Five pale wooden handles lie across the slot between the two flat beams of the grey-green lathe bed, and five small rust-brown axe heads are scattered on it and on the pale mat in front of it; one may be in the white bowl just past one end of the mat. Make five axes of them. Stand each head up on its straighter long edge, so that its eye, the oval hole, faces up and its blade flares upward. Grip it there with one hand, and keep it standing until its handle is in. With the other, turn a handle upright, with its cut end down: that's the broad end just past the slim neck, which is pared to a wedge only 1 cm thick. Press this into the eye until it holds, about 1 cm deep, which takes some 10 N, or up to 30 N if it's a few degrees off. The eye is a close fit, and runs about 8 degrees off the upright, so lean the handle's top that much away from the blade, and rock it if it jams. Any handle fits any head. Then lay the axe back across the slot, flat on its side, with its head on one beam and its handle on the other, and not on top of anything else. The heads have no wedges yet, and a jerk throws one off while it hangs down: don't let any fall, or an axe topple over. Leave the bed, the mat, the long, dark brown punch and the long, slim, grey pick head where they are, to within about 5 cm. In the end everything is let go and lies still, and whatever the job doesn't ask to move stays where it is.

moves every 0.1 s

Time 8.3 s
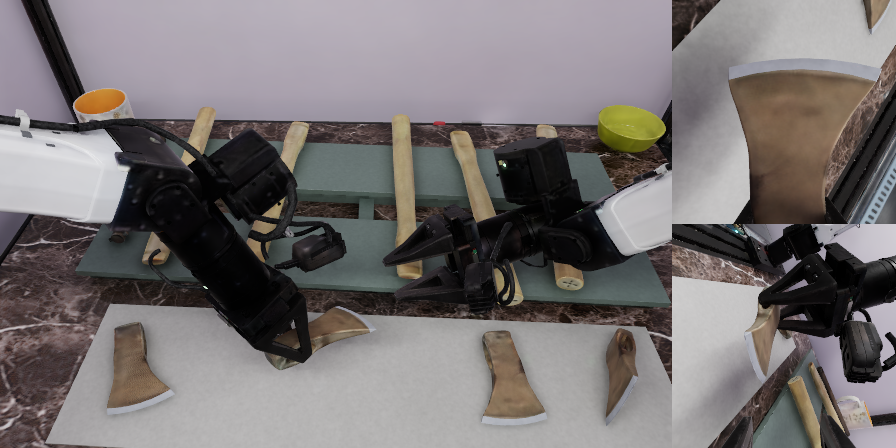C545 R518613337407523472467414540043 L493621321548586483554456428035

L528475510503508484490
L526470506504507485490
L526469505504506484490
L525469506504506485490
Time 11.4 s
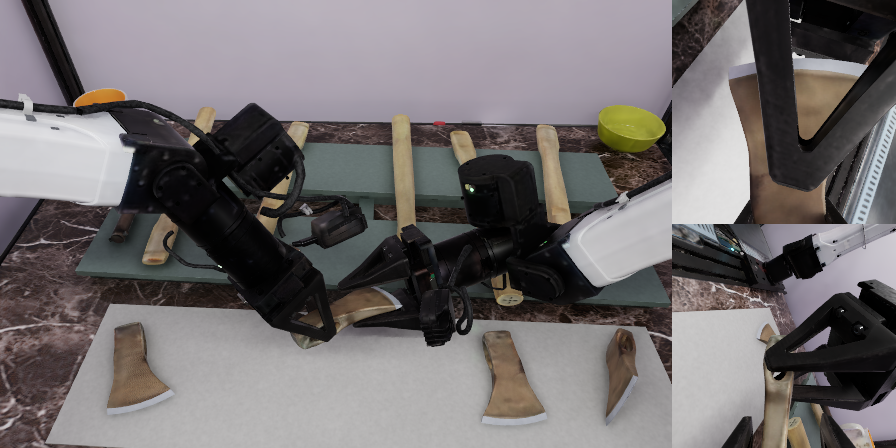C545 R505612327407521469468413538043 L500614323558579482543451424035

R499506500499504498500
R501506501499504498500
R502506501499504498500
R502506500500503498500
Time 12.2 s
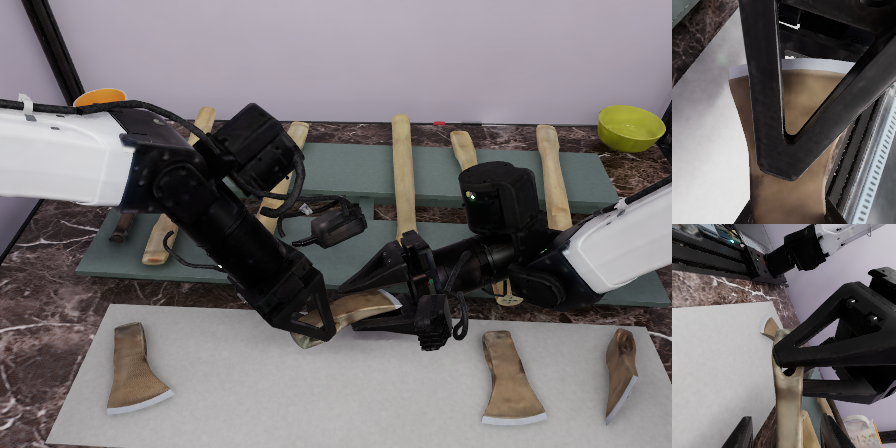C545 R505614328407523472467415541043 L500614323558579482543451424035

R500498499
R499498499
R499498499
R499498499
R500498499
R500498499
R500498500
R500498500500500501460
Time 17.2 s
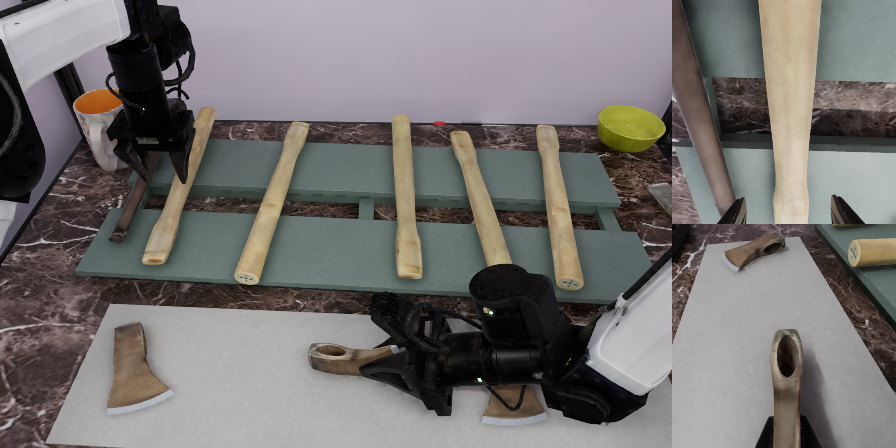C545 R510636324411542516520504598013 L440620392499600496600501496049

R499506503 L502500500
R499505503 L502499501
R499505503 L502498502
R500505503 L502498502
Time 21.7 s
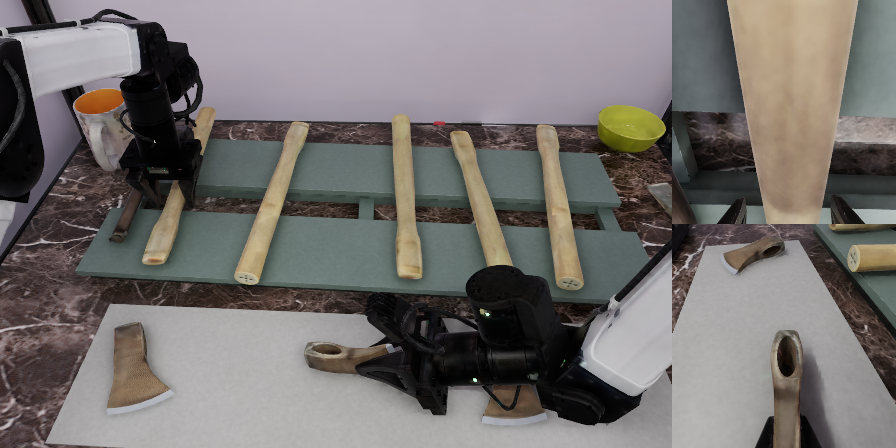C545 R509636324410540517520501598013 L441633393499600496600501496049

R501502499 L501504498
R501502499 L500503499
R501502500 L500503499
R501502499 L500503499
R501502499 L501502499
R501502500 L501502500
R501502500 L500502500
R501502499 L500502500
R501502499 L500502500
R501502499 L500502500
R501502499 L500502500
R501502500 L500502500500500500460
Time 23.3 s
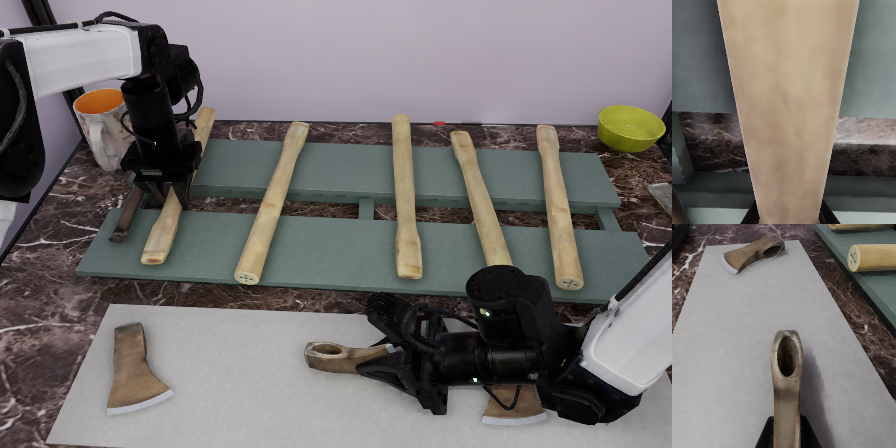C545 R509636324410540517519502598013 L441633392500600495600500496029

L499500500500500501472
L498487496498500501490
L497474491496500501490
L498459497499500501490
L498446503503499501490
L508443511513498502490
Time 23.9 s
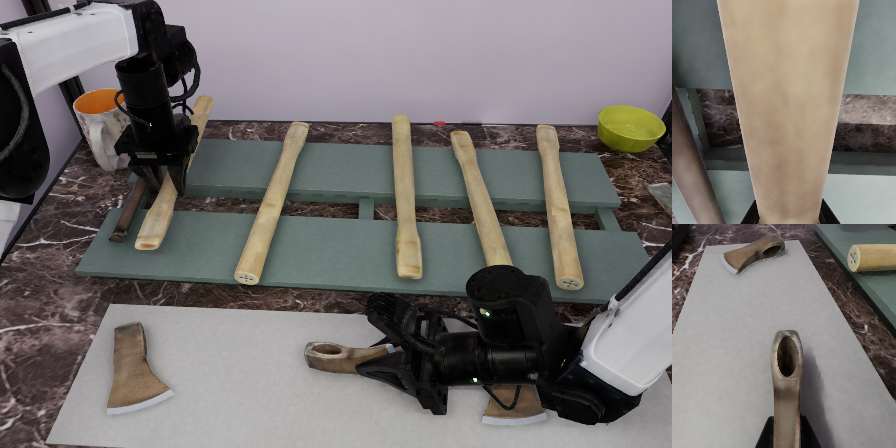C545 R509636324410540517519502598013 L441624393500600496600500497029

L518446513520497503490
L535451502527498504490
L549440497536498503490
L555429491545498501490
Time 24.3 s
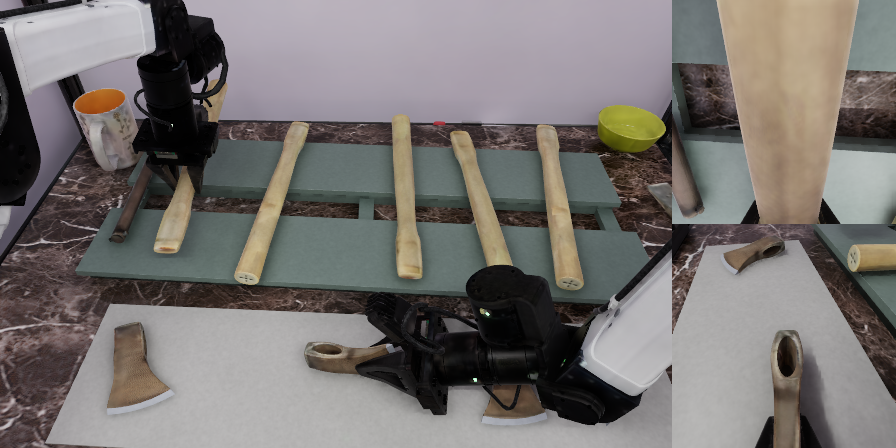C545 R509636324410540517519502598013 L451620387494600507600506495029

L556422492551498498490
L549428491552497496490
L544436490550495495490
L539443490549495493490
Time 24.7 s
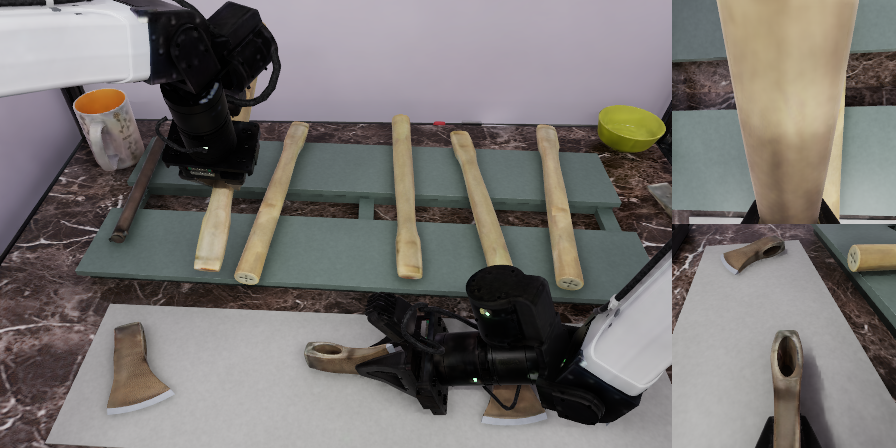C545 R509636324410540517519502598013 L469607374497591542599508490029

L536444490549494491490
L533444489550494488490
L532440489551494485490
L531439488551493483490
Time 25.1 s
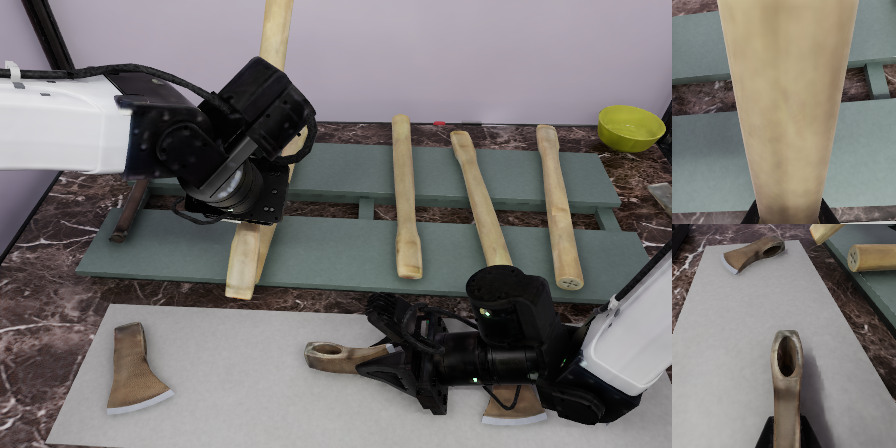C545 R509636324410540517519502598013 L480604362504573569599508486029

L528439487550492481490
L525440483548490480490
L521441479547490479490
L517442472544489478490
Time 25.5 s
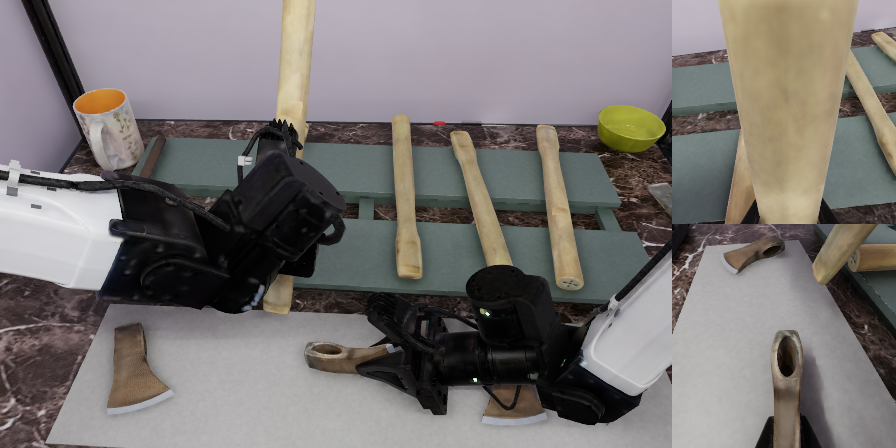C545 R509636324410540517519502598013 L490600351513545589598505483029

L514444465541488477490
L510448461535488477490
L506456458530488479490
L501475466521489484490
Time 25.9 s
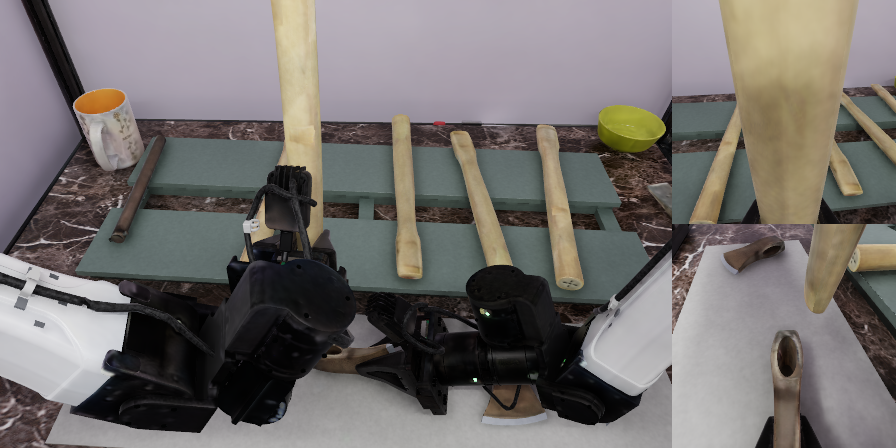C545 R509636324410540517519502598013 L498593336519515597598496481029

L497489475514491488490
L494498488508492490490
L492503497505492492490
L492508500503493494490
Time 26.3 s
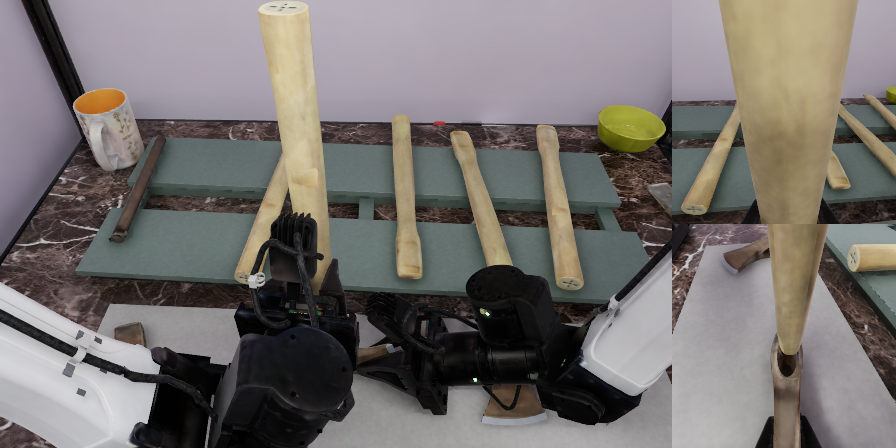C545 R509636324410540517519502598013 L499597331518507598598494483029

L492512499502495497490
L492506500502495497490
L491498501502495496490
L493496500502497496490
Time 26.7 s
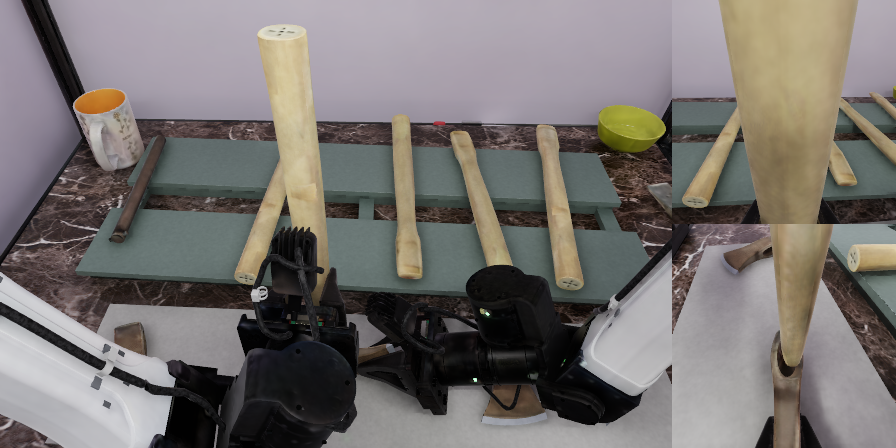C545 R509636324410540517519502598013 L499600331516507599599494485029

L493496500502497497490
L493496500501497497490
L494496500501497498490
L495496500501498499490
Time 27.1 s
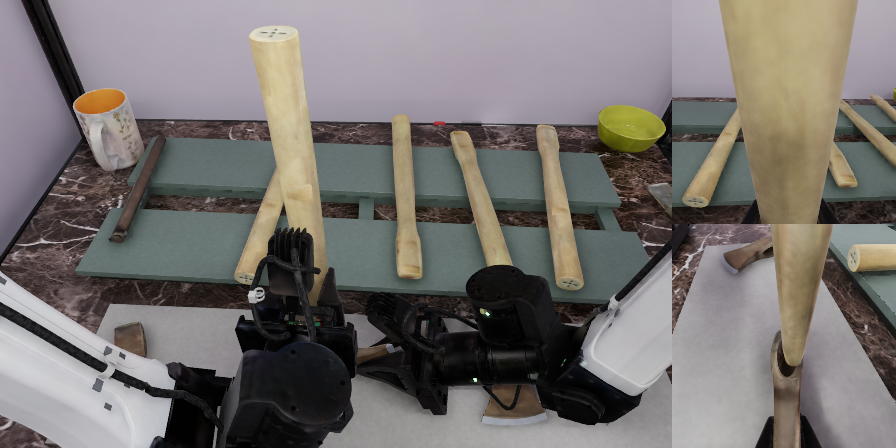C545 R509636324410540517519502598013 L498600331515506599599493485029

L495496500
L497496500
L499496500
L500496500
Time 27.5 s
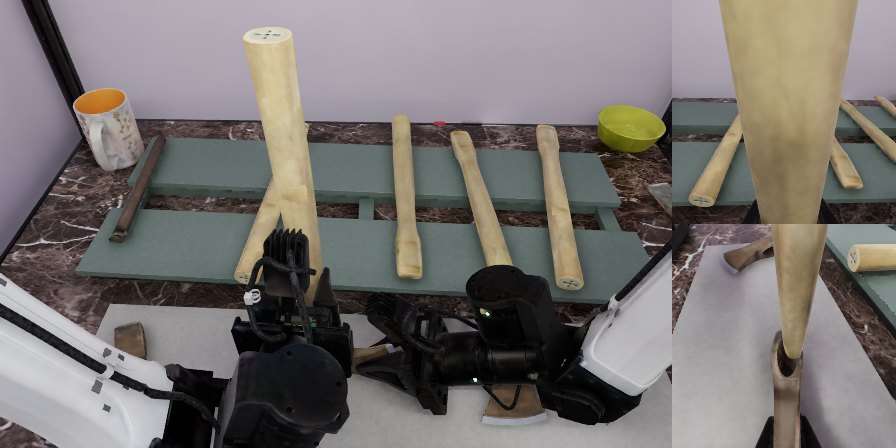C545 R509636324410540517519502598013 L497600331514505599599494487029

L500496500
L500496500
L500497500
L500497500
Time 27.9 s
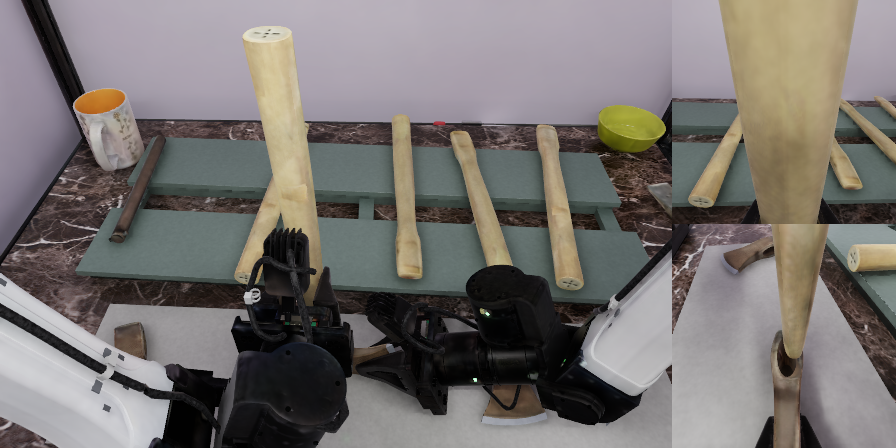C545 R509636324410540517519502598013 L497600331514505599599493487029

L500497500
L500497500
L500497500
L500498500
hold
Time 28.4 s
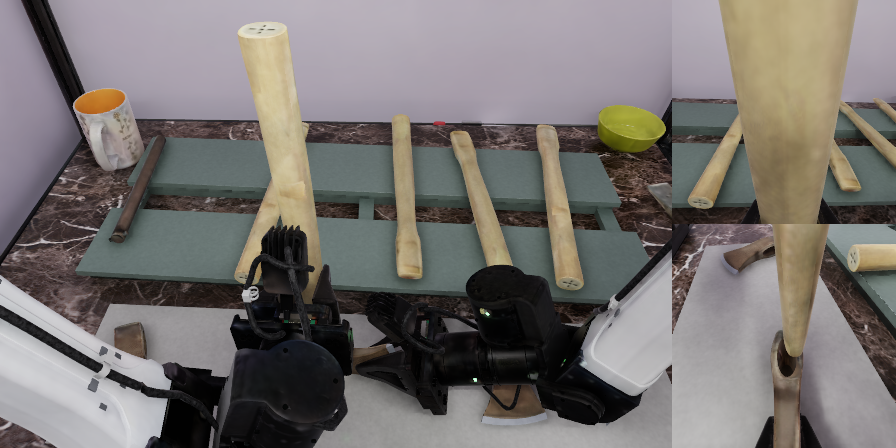C545 R509636324410540517519502598013 L497599331514505599599492487029

hold
hold
L499495498498499500490
L497490497496499501490
L500493497496499500490
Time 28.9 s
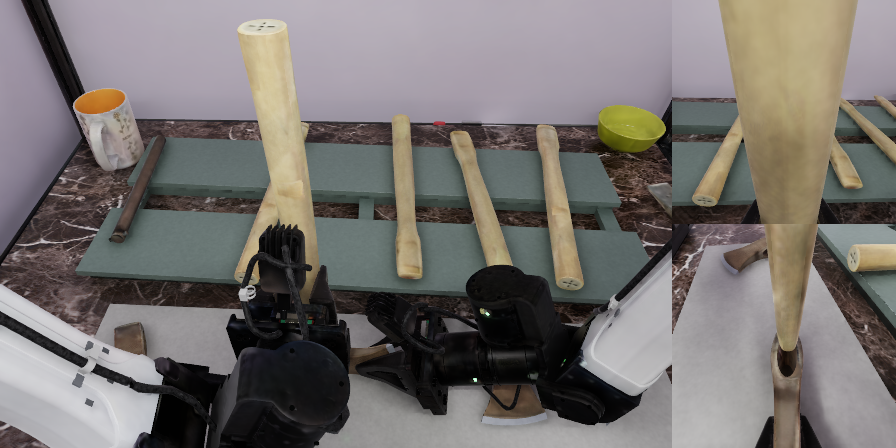C545 R509636324410540517519502598013 L496598331514507599599493487029

L505498499498499498490
L506506500
L504510501
L504510501
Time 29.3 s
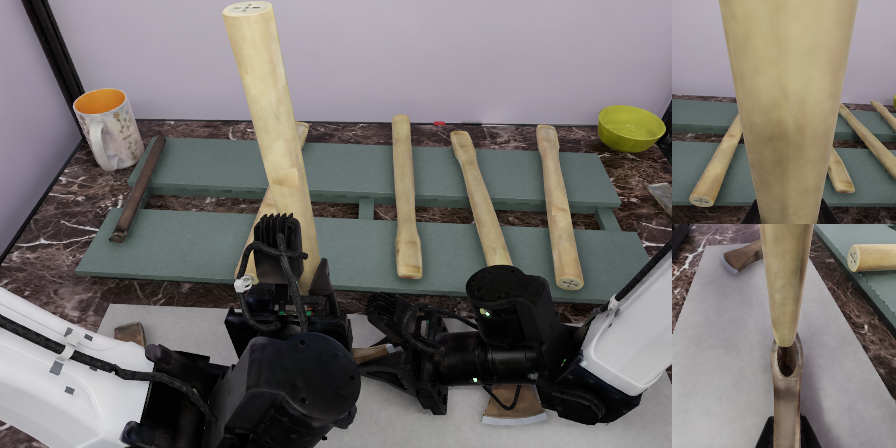C545 R509636324410540517519502598013 L497596330514507599599489487029

L504509501
L504509501
L504509501
L504507501
L503502501
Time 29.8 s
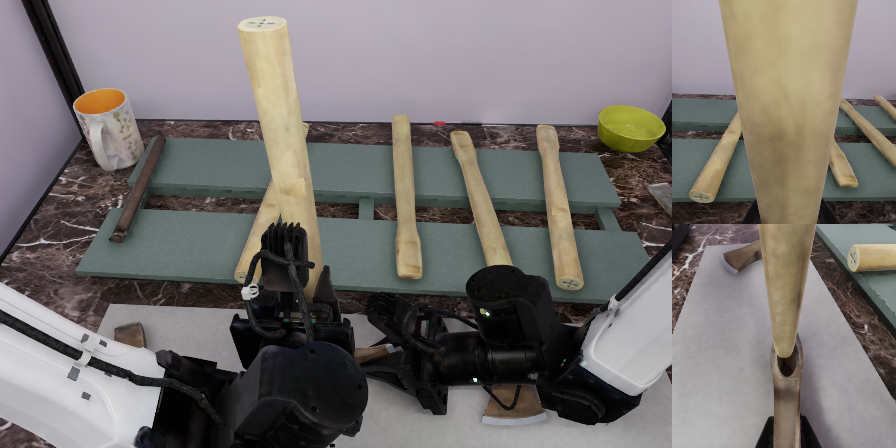C545 R509636324410540517519502598013 L497599330513508599599492487029

L502498500
L501498500
hold
hold
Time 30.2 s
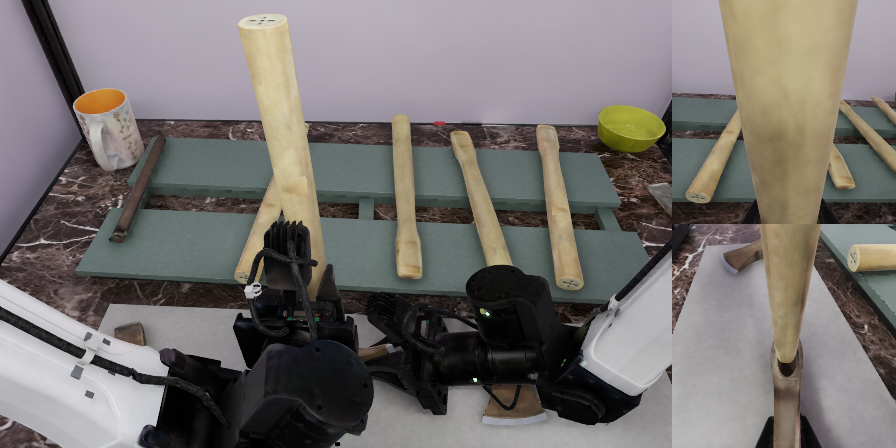C545 R509636324410540517519502598013 L498598330513508599599491487029

hold
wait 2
L500501500
L500503500
L501505500
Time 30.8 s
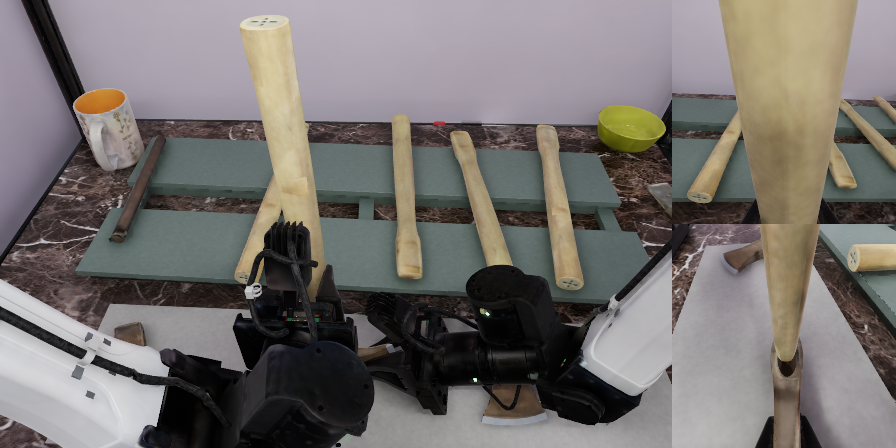C545 R509636324410540517519502598013 L498598331513508599599492488029

L501506500
L501506500
L501504500
L500504499500501497490
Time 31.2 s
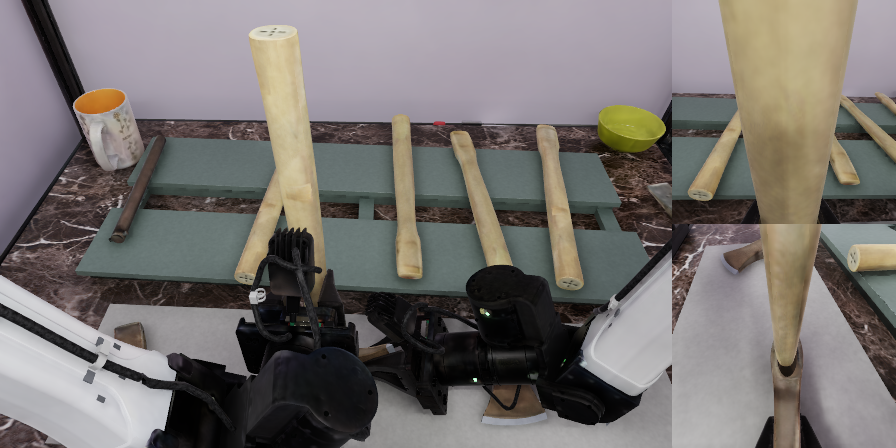C545 R509636324410540517519502598013 L498600331513508599599493488029

L500505498
L500507497499500499490
L500509496498499501490
L500509498499501501490
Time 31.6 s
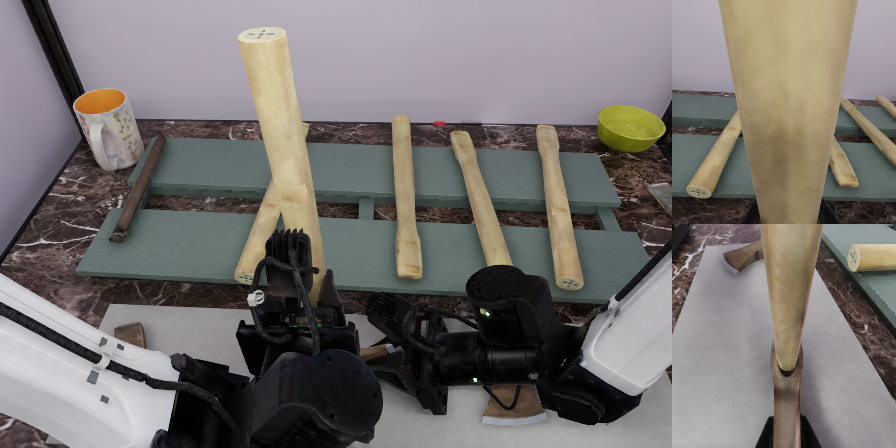C545 R509636324410540517519502598013 L498600330511508599599490490029

L502508501499504502490
L502509501499506502490
L502510502499508503490
L505512498498507504490
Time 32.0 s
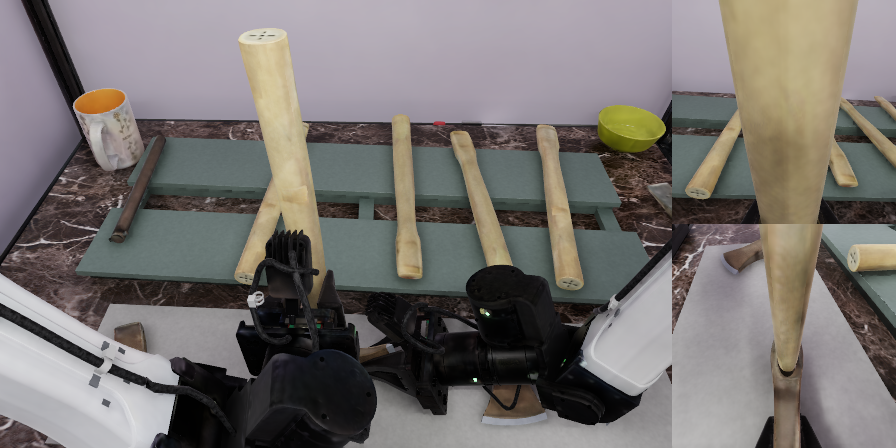C545 R509636324410540517519502598013 L498600330512507599599490488029

L507514496497505506490
L505511498498503503490
L504507500498502501490
L502507501
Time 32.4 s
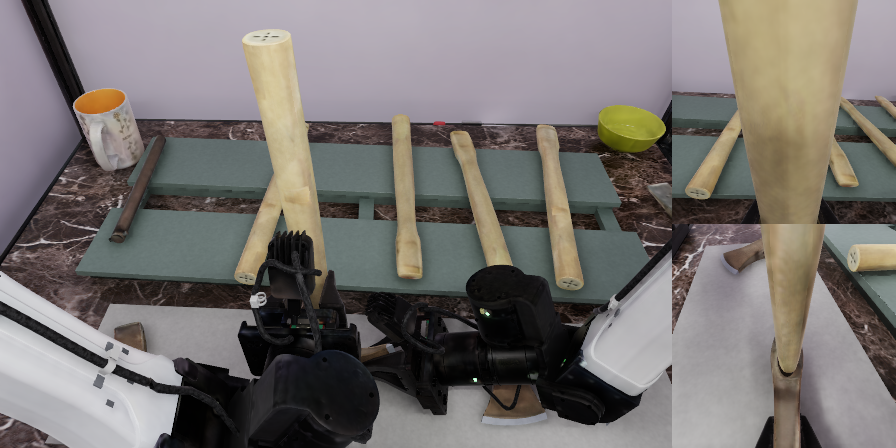C545 R509636324410540517519502598013 L498600330512507599599491489029

L502507500498503501490
L503507499498503501490
L504507499498504501490
L503507499498504501490
L504507500498504501490
L504507499498504501490
L503507499499503501490
L503506499499503501490
L502506499499503501490
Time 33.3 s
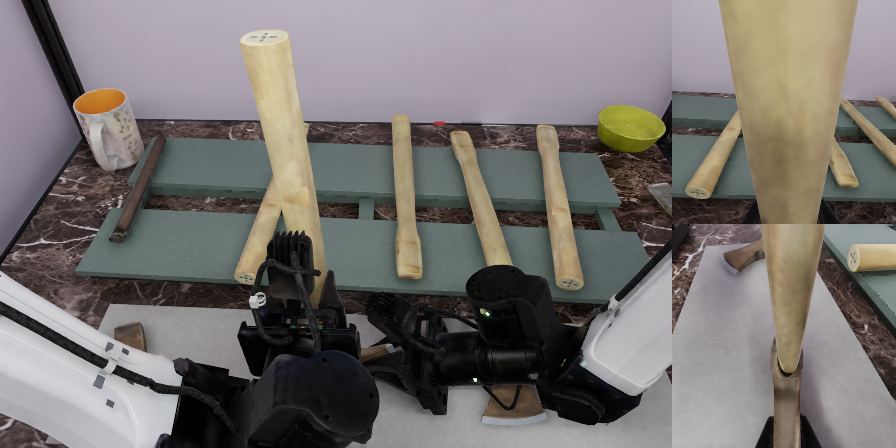C545 R509636324410540517519502598013 L498600330512507599599491489029

L502506500499503501490
L502506499
L503506499
L503506499
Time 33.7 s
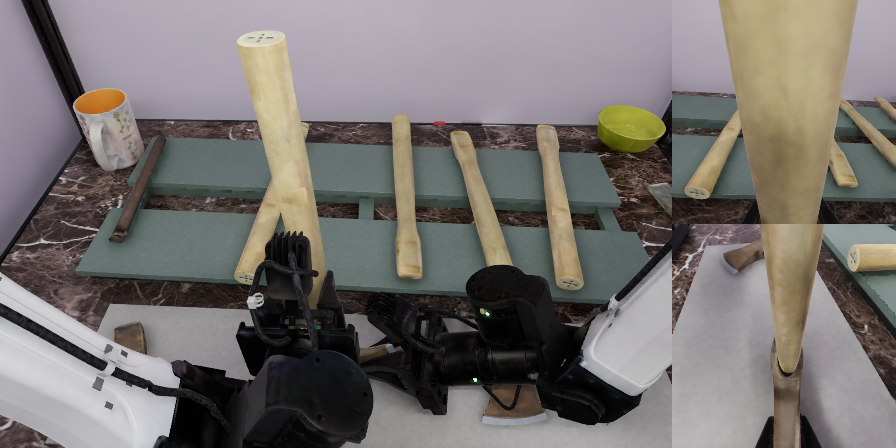C545 R509636324410540517519502598013 L498600330512507599599490489029

L503505500
L502505500
L502505500
L502505499
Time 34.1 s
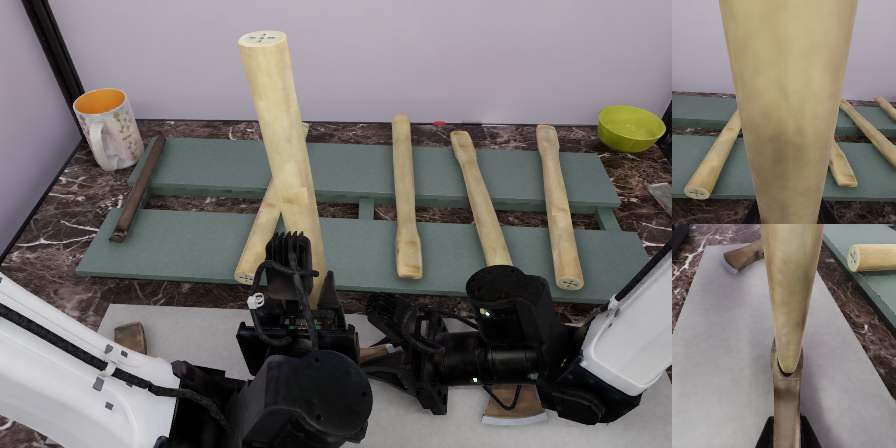C545 R509636324410540517519502598013 L498601330512507599599490488029

L502505499
L506534496493509512490
L509562492487516522490
L505591485480522532490
L502618478473527541490
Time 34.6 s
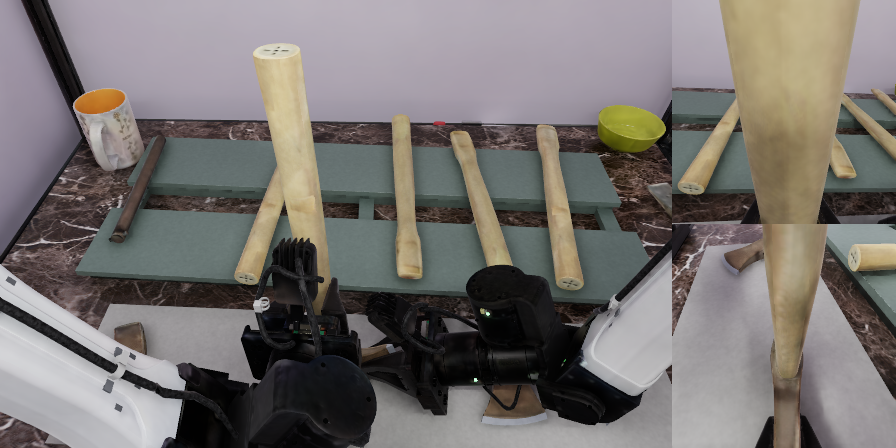C545 R509636324410540517519502598013 L499603331515509599599491486029

L500500500500500500490
L500500500
L502492502
L501498501
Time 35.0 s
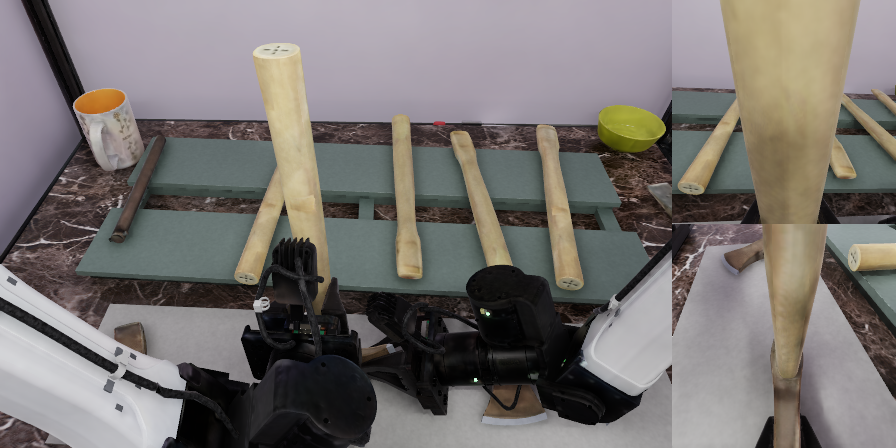C545 R509636324410540517519502598013 L499603331514509599599491486029

L501498500
L501499499
L501500499500500500490
L500500499
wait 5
R497492502503500503529
R493483504505500506529
R499469502506498508526
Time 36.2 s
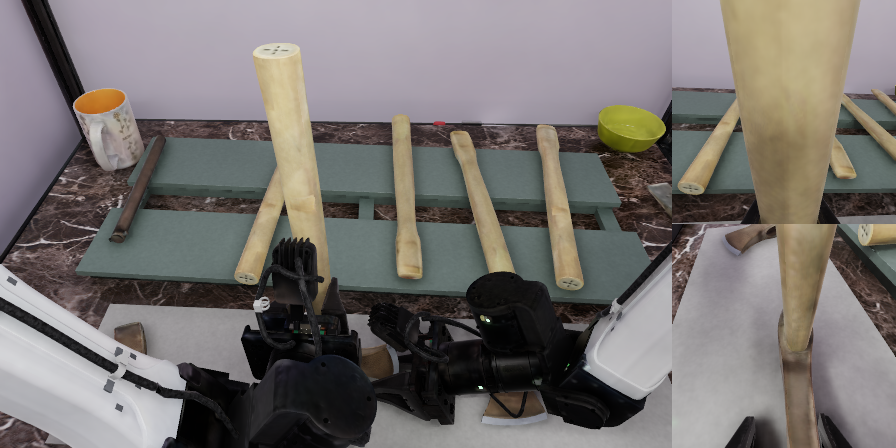C545 R511640322412545515519505598040 L499603331514509599599491486029

R499446506510498515500
R518439505507500512517 L498508505494500504490
R530433505505503511517 L496516509487501508490
R519436516501511508510 L499518516480501509490
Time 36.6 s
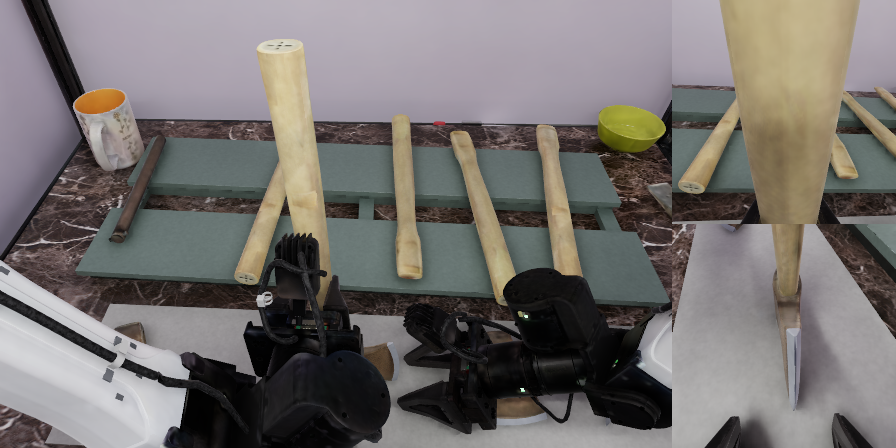C545 R525638320417553516525509597057 L500604332513513598599492488029

R500439526499517507500 L500520521474502510490
R486447532497521505500 L501522525470503510490
R483452535496525503500 L502523527467503510490
R482448536497526504500 L501525526466503509490
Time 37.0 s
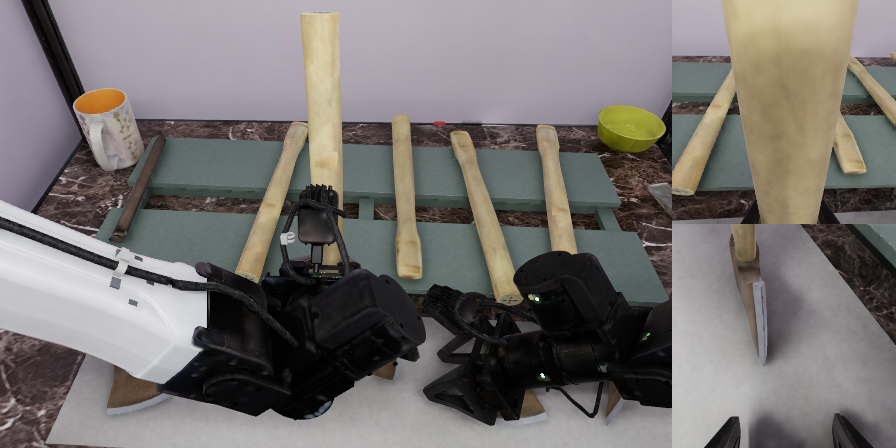C545 R532638322430568523546517587058 L502606342512537592599495489029

R483445534498527505500 L501525525466503509490
R488444533499528505500 L501526522468502509490
R490443533500529504500 L501527521469502509490
R495440532501530504500 L501523521471501508490
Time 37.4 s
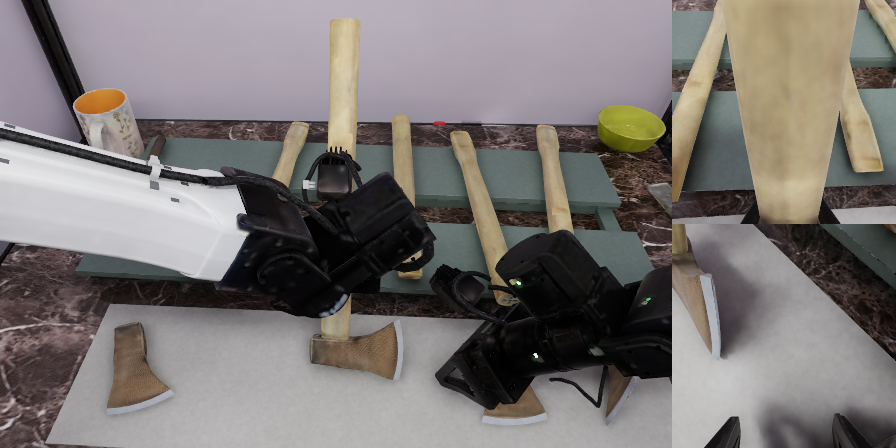C545 R538637325449581529569518570058 L505612351510565576599498490029

R497439531501530504500 L502519522472501506490
R502439528501531504500 L503502519478501504490
R506441525502531503500 L503485517484501502490
R509446522502530502500 L501463513493501501490
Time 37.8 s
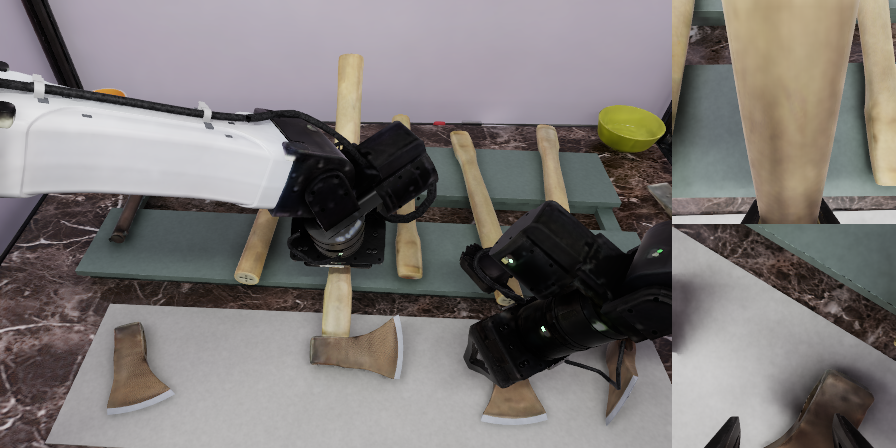C545 R549632326473591531588511545058 L505620356504584553600501491029

R508448522503530503500 L498442514502501499490
R506453521504527503500 L483427522508502497490
R504459520504525504500 L468421532512502496490
R499465520505520505500 L448419537513501497490
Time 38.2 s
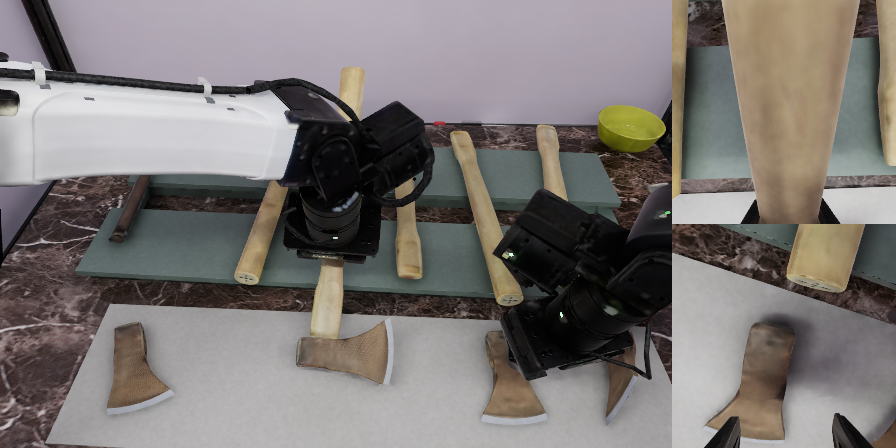C545 R561629323496597526597498522058 L501617356501590544599504489029

R493471520506516507500 L436413539514501497490
R479473524509509511500 L432415538515501498490
R468473528512505515500 L434423536516503499490
R461472532515502518500 L435435538516503501490
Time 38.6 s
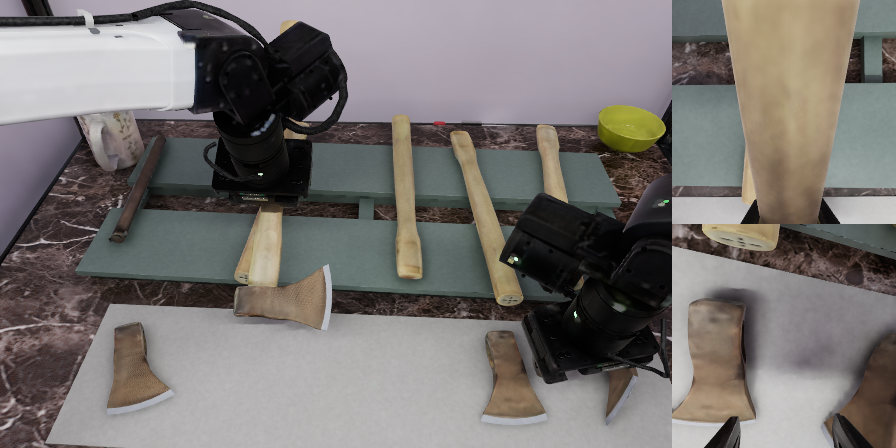C545 R567629320506598520599491514058 L482605366501590543600503492029

R458470534516501519500 L434443539516503502490
R457470535516501519500 L433446541517503502490
R457470535516501520500 L432444542519503502490
R457470535516501520500 L434443544522502501490
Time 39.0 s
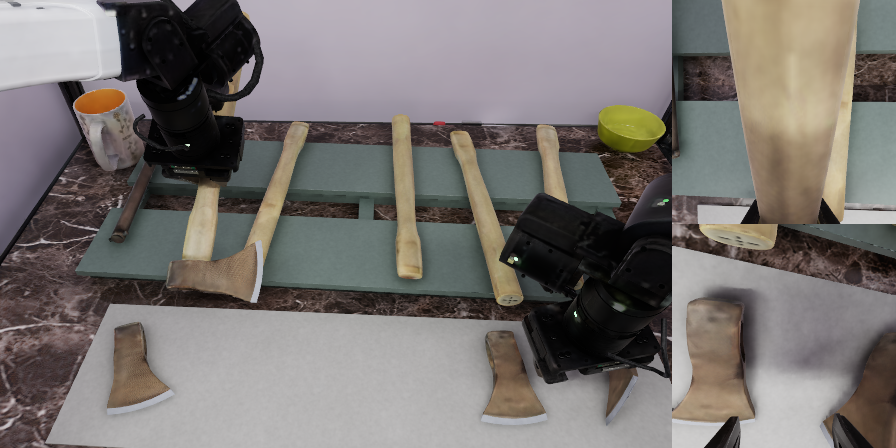C545 R567629320506598520599491514058 L461604374497591540600506494029

R457471535516501520500 L436442548525501501490
R459472533516501519500 L444448544524500502490
R465477528514501517500 L451454539523498503490
R472483522511501514500 L469454530521499503490
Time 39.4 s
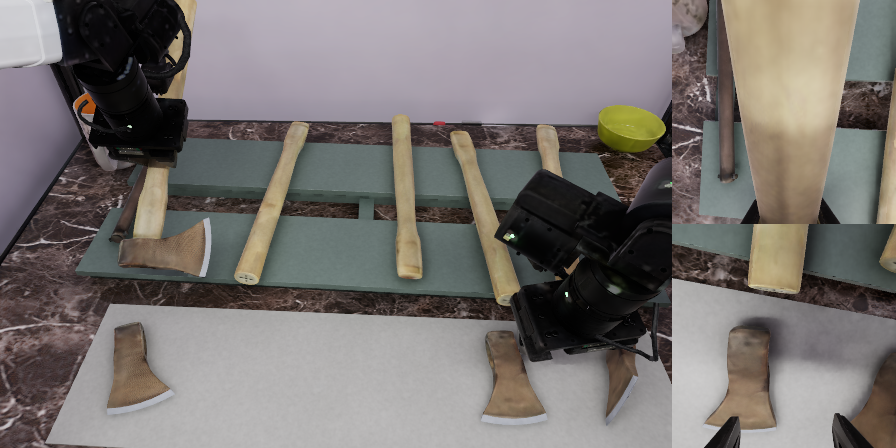C545 R562624325499596527599497512058 L444603382495590542600507498029

R478488517509500511500 L483452524521501503490
R482493513507500509500 L493449521521502502490
R486496510505500506500 L494449521521501502490
R490497507503500505500 L493449521521500502490
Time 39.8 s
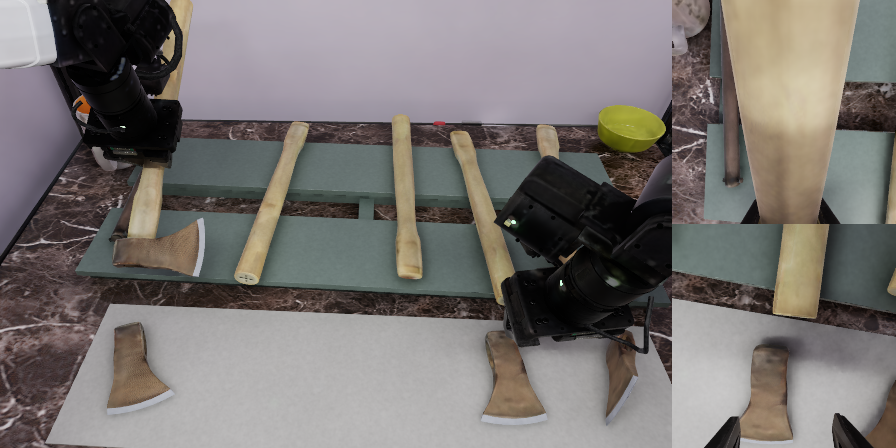C545 R558622328493594533599503512058 L444604383496590542600506497029

R494499504502500503500 L492449520521500502490
R496500502 L492451520520500502490
L492455517518499502490
L493465515514498502490
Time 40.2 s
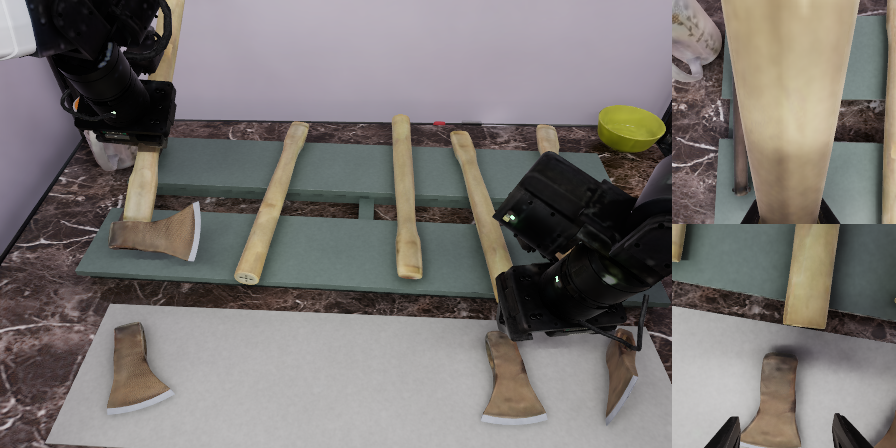C545 R556622329491593535599505512058 L443596385497585552600507495029

R502501498 L494478512510497501490
R502502498 L497489509505497501490
R502501498 L498498505
R502502498 L500501502
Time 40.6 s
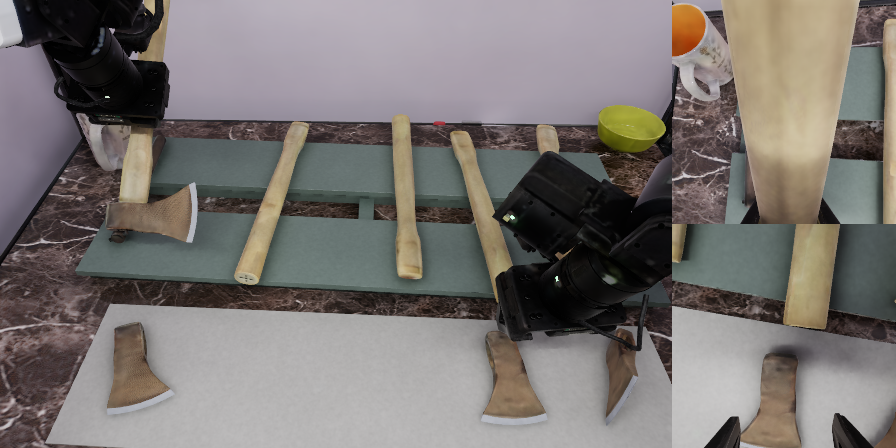C545 R556622330491593535599505512058 L442591388495581559600508497029

R502502498 L501503501
R502502498 L501504500
R502502498 L501505500
R502502498 L501505500
R502501498 L501505500
R502501498 L501505499
R502501498 L501505499
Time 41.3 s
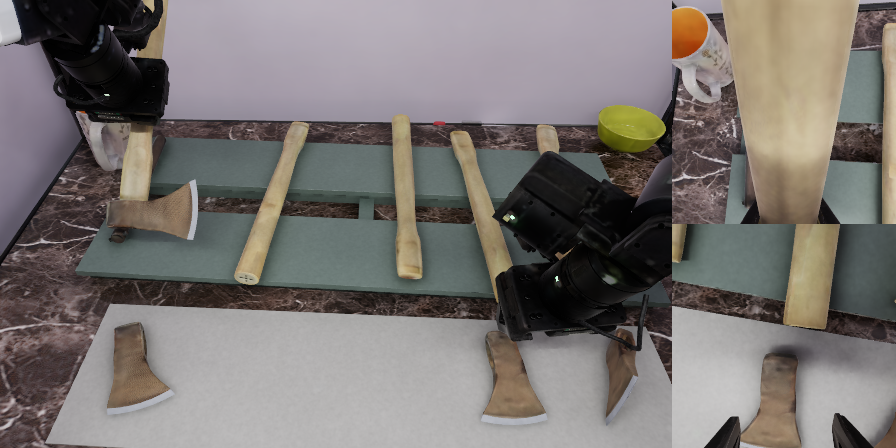C545 R556622330491593535599505512058 L442590388495581559600508498029

R502501498 L501505499
R501501498 L501505499
R501501498 L501505499
L501503499
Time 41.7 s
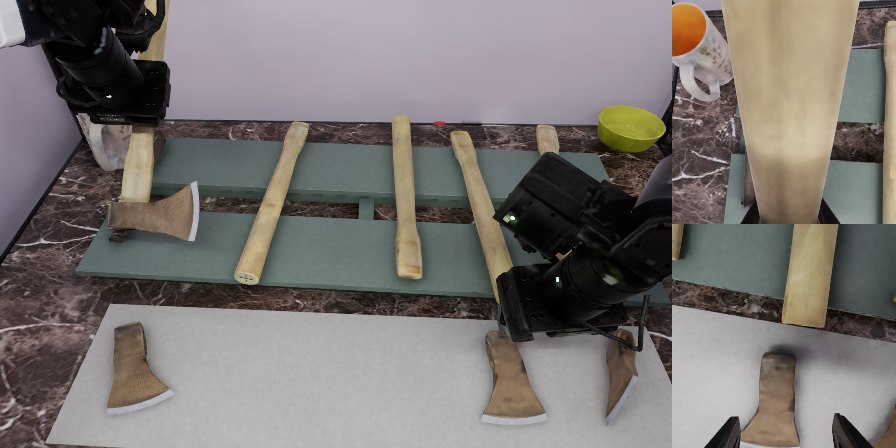C545 R557622329491594534599505512058 L442591388494581558600508498029

hold
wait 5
L501514500495501500490
L501527501489502500490
L501543502483502500490
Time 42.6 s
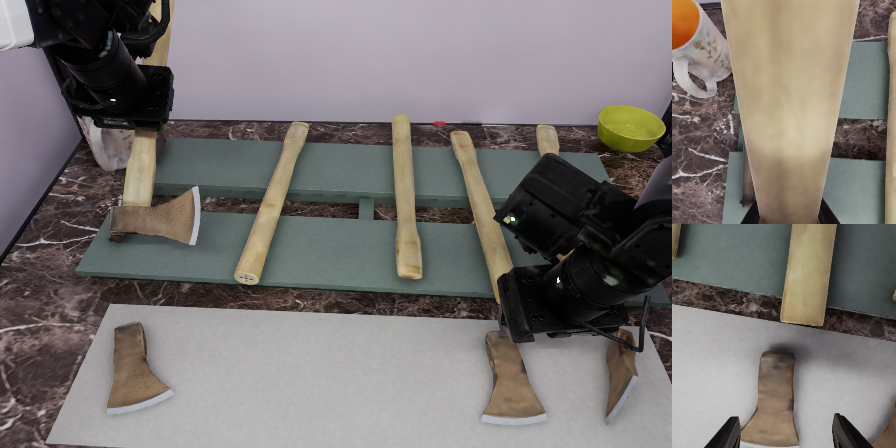C545 R557622329492594534599505512058 L442595389494584554600509498029

L500554501478502500490
L497555498475501501490
L496551494474501501490
L496543490473502501490
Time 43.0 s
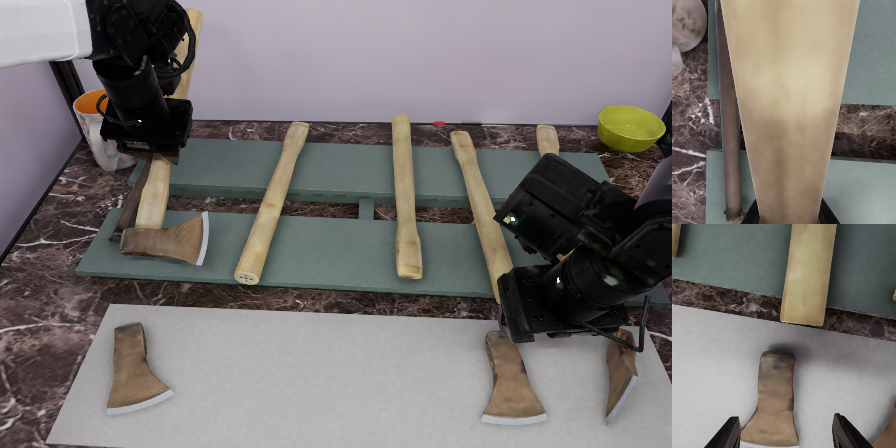C545 R557622329492594534599505512058 L443611392492593536599510496029

L496538485472502501490
L495535481470502501490
L494535477468502502490
L493532472468502502490
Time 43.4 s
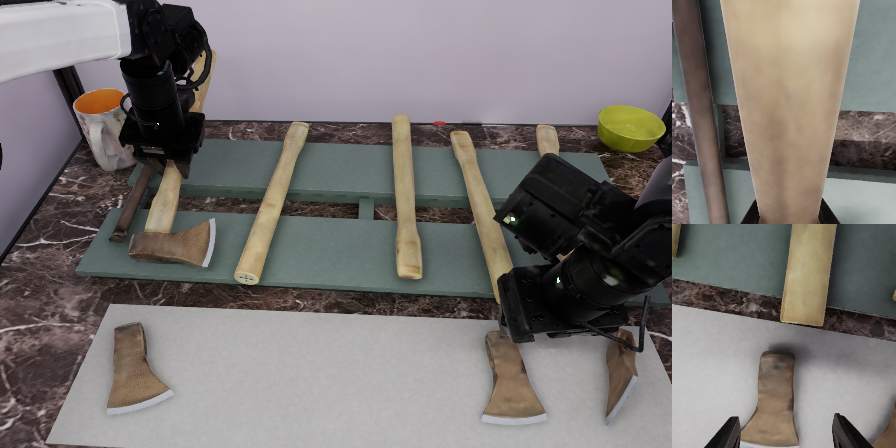C545 R557622329492594534599505512058 L443621396491598519599510495029

L492529468468502502490
L491523463467502502490
L490519459466502502490
L492521469470502501490
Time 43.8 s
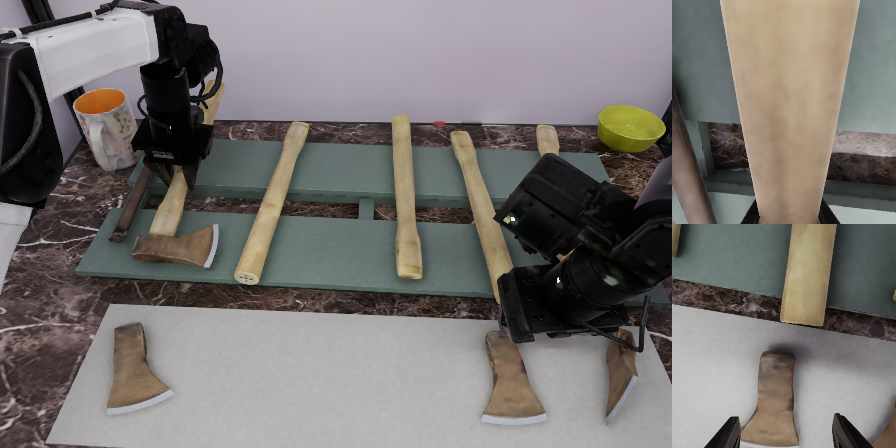C545 R557622329492594534599505512058 L443628398489599504599511494029

L494525476474502500490
L494522474477502501490
L492517469480501501490
L492512467482501502490
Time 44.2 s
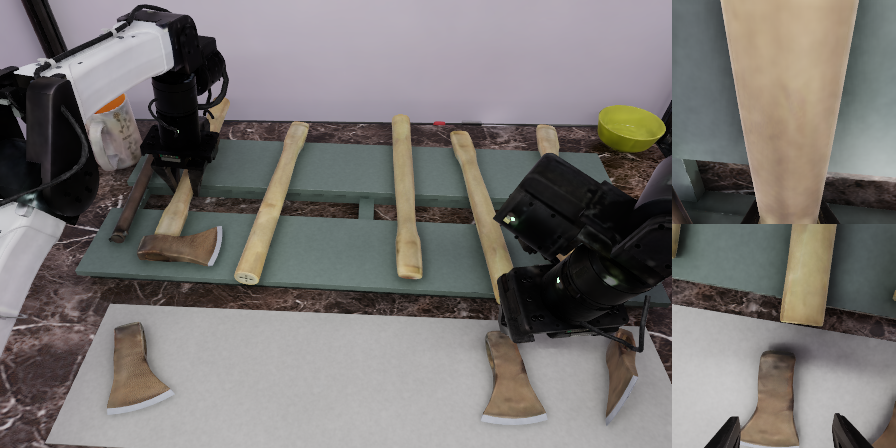C545 R557622329492594534599505512058 L444633400489599498599511493029

L492514469483501502490
L492514469483501502515
L493513469484501502515
L493513469484501501515
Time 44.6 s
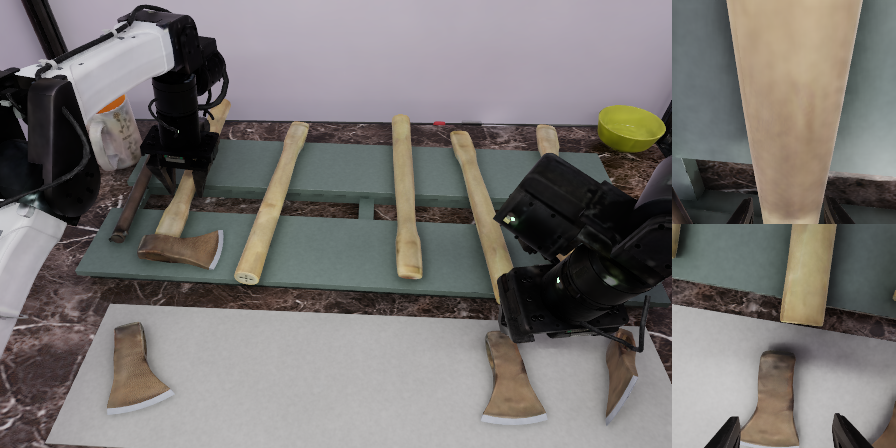C545 R557622329492594534599505512058 L444633400489599497599511493042

L493513470484501501500
L493513470484501501500
L493513470484501501500
L493513472485501501500
